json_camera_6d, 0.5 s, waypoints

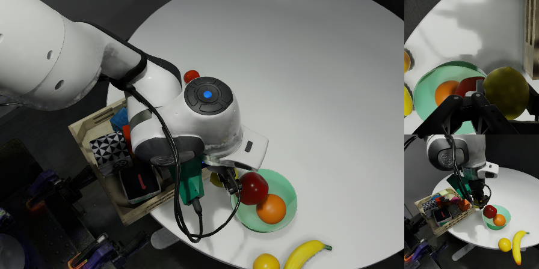R 49 93 911, 11 44 89, -38 -81 45, 48. Camera 986, 0 -49 -87
{"arm": {"position": [0.049, 0.093, 0.911], "rotation": [-0.916, 0.394, -0.077, -0.385, -0.807, 0.448], "gripper": 0.048}}

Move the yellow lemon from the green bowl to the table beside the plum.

{"arm": {"position": [0.046, -0.101, 1.012], "rotation": [-0.919, 0.384, -0.090, -0.383, -0.810, 0.443], "gripper": 0.008}}
